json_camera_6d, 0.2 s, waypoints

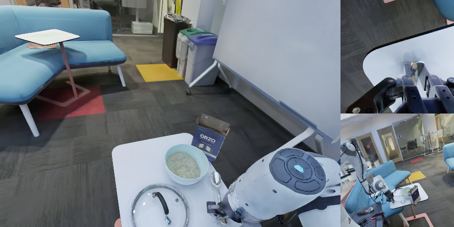R 152 297 525, -10 63 77, -99 -10 -4, 15. Camera 546, 12 -80 -58
{"arm": {"position": [0.152, 0.297, 0.525], "rotation": [-0.048, 0.771, -0.634, -0.994, -0.099, -0.045], "gripper": 0.015}}

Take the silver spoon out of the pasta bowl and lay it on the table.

{"arm": {"position": [0.150, 0.304, 0.526], "rotation": [-0.065, 0.751, -0.657, -0.992, -0.122, -0.041], "gripper": 0.036}}
